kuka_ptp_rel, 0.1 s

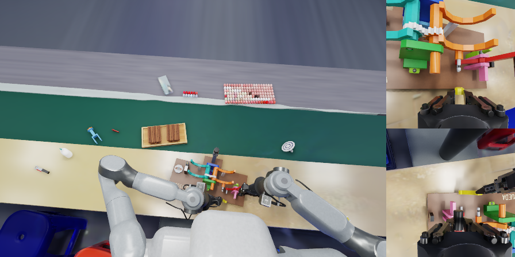R joints 54 5 -92 134 -5 28 -70, 280 -197 161, 4 26 -97, 16 95 26, 19. L joints -9 -59 74 -129 -138 -8 -58, 249 -103 88, 18 -49 -85, -15 -87 47, 18. Camera 69 37 1256, 44 2 -90, 8 -100 1

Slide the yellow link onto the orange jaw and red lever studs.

R: PTP_REL {A1 0.03, A2 -0.03, A3 0.02, A4 0.06, A5 0.05, A6 0.04, A7 -0.05}
R: GRIP(0.0)
L: PTP_REL {A1 -0.34, A2 -0.30, A3 -0.46, A4 0.87, A5 -1.24, A6 0.79, A7 -0.08}
L: GRIP(0.0)
